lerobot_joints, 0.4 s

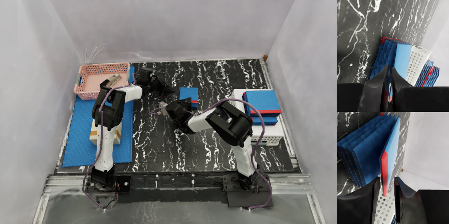R joints 48 116 57 25 46 -64, 402 -71 72, 92 -6 -40, 40 0 92, 23. L joints -20 130 85 5 30 -68, 487 12 60, 48 -68 -56, 31 -46 83, 0. Camera -200 -12 960, 52 4 -85, 0 -100 -5
{"right_j1.pos": 47.5, "right_j2.pos": 116.4, "right_j3.pos": 56.6, "right_j4.pos": 24.5, "right_j5.pos": 46.3, "right_j6.pos": -63.9, "right_grip.pos": 25, "left_j1.pos": -20.2, "left_j2.pos": 129.8, "left_j3.pos": 85.2, "left_j4.pos": 5.0, "left_j5.pos": 29.7, "left_j6.pos": -68.0, "left_grip.pos": 0}

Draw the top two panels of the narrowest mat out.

{"right_j1.pos": 46.5, "right_j2.pos": 116.2, "right_j3.pos": 57.9, "right_j4.pos": 25.4, "right_j5.pos": 45.8, "right_j6.pos": -64.6, "right_grip.pos": 21, "left_j1.pos": -20.2, "left_j2.pos": 129.8, "left_j3.pos": 85.2, "left_j4.pos": 5.1, "left_j5.pos": 29.7, "left_j6.pos": -68.0, "left_grip.pos": 0}
